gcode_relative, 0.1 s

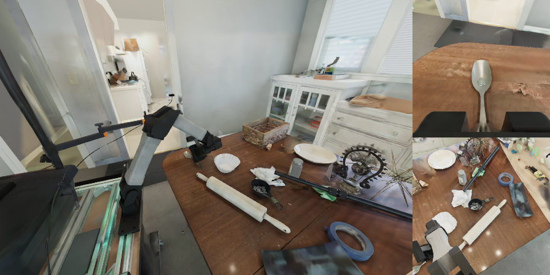R 336 227 12, -26 74 -62, 95 32 -1, 10. Camera 184 -478 555, 27 84 -47, 95 -32 -3

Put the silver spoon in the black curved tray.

G91 G1 X0.1 Y0.0 Z-0.4 A0.0 B-0.1 C0.2 S0.0
